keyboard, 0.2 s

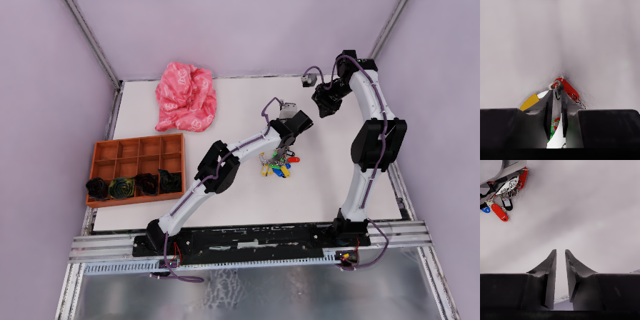R 305 799 619, -38 91 17, 43 1 90, 16. L 161 920 586, 4 73 69, 100 4 -9, 12. Camera 947, 0 89 47, 100 0 0

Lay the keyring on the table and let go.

L> x1
